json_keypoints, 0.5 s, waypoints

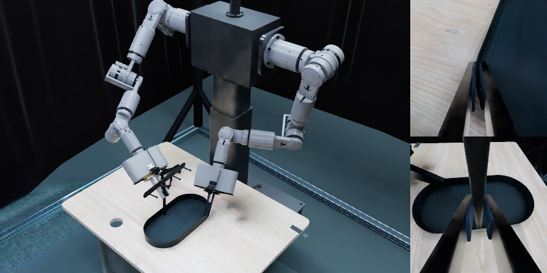R 481 70 108, 6 79 -61, 100 -7 1, 12. L 383 201 24, 62 24 -74, 36 -93 0, 3. Base. Camera 1365 1063 1276, -62 -55 -56, -66 75 0
{"right": {"points": [473.4, -24.5, 181.6, 465.1, 71.2, 107.9, 496.7, 68.8, 108.1]}, "left": {"points": [307.9, 172.2, 113.5, 386.7, 190.2, 24.1, 378.3, 212.1, 24.1]}, "base": [0.0, 0.0, 0.000]}

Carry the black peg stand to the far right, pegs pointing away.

{"right": {"points": [469.1, -29.7, 236.8, 468.9, 65.3, 162.9, 488.8, 63.3, 162.9]}, "left": {"points": [309.0, 173.6, 170.2, 388.1, 190.2, 80.9, 381.6, 209.2, 81.0]}, "base": [0.1, 0.1, 0.000]}
